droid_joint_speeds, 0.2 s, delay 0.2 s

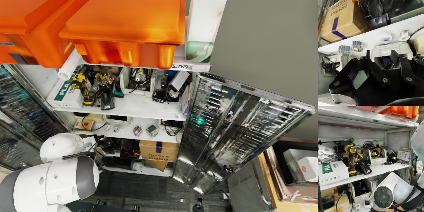R joints 9 25 17 -128 -100 139 135, 569 197 144, 64 -28 -71, 40 92 -1, 54. Camera 153 -236 1122, 61 10 -79, 17 -99 0

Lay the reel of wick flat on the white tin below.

[-0.02, 0.00, 0.02, 0.00, 0.00, -0.01, 0.00, 0.39]
